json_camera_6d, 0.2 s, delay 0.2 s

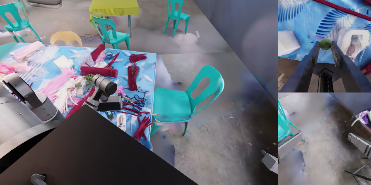R 653 316 634, 43 -1 90, 82 44 -38, 92. L -172 146 801, 1 65 76, 100 -4 2, 22. Base. Head 36 50. Camera 760, -1 -65 -76
{"right": {"position": [0.653, 0.316, 0.634], "rotation": [0.390, -0.899, -0.199, 0.815, 0.438, -0.379], "gripper": 0.092}, "left": {"position": [-0.172, 0.146, 0.801], "rotation": [-0.042, -0.763, 0.645, 0.999, -0.041, 0.017], "gripper": 0.022}, "base": [0.000, 0.000, 0.000], "head": [0.621, 0.868]}

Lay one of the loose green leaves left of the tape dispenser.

{"right": {"position": [0.653, 0.316, 0.634], "rotation": [0.389, -0.899, -0.200, 0.815, 0.437, -0.380], "gripper": 0.092}, "left": {"position": [-0.174, 0.172, 0.829], "rotation": [-0.044, -0.763, 0.644, 0.999, -0.039, 0.022], "gripper": 0.015}, "base": [0.000, 0.000, 0.000], "head": [0.621, 0.868]}
